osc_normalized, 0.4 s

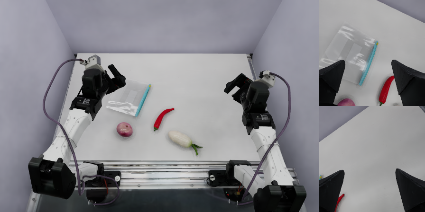R 333 -320 248, 92 -17 -36, -32 -86 -41, 89. L 377 221 254, 90 -13 -41, 7 -89 46, 83. Camera -170 29 967, 50 -1 -86, -1 -100 0

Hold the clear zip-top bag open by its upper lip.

[-0.143, 0.168, -0.077, -0.145, 0.034, 0.390, -1.00, -0.003, -0.146, -0.209, 0.410, 0.050, -0.075, -0.56]
